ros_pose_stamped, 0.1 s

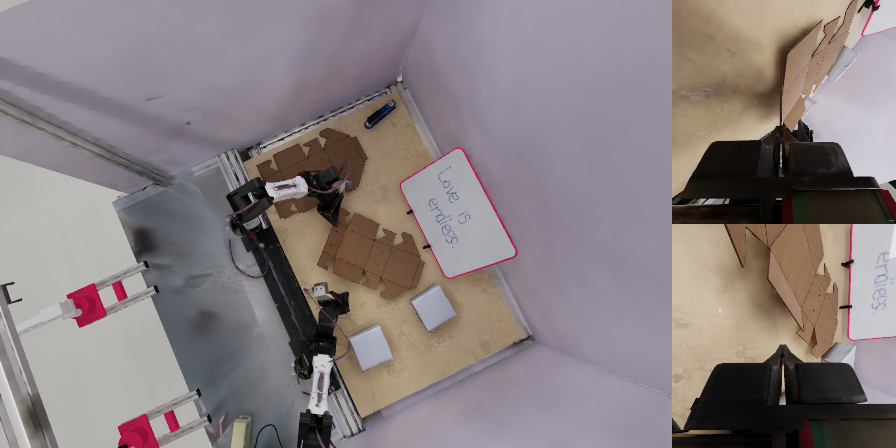R 209 -91 76, 59 53 -61, 78 -16 61, 0. L 299 162 71, 23 -74 -63, 53 -45 72, 2. Camera 236 43 1490, 4 8 -100, 89 -45 0
right_pose: {position: {x: 0.2091, y: -0.0908, z: 0.0757}, orientation: {x: 0.622, y: 0.648, z: 0.438, w: 0.033}}
right_gripper: {position: 0.0000}
left_pose: {position: {x: 0.2988, y: 0.1619, z: 0.0713}, orientation: {x: 0.853, y: 0.300, z: -0.017, w: 0.428}}
left_gripper: {position: 0.0018}

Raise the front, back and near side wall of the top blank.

right_pose: {position: {x: 0.2078, y: -0.0912, z: 0.0737}, orientation: {x: 0.624, y: 0.648, z: 0.435, w: 0.029}}
left_pose: {position: {x: 0.2950, y: 0.1629, z: 0.0705}, orientation: {x: 0.855, y: 0.296, z: -0.020, w: 0.425}}
left_gripper: {position: 0.0000}
